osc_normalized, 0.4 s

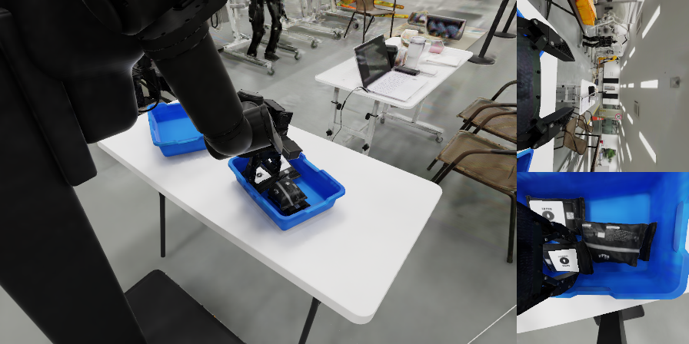R 363 -104 29, -16 6 -98, -93 33 17, 65. L 430 230 312, 100 3 1, 3 -100 2, 103. Camera -241 -591 697, 60 50 -63, 64 -77 1

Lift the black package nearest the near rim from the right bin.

[0.014, -0.017, 0.079, -0.057, -0.144, -0.004, 0.07, -0.022, -0.037, -0.040, 0.056, 0.044, -0.075, -1.00]
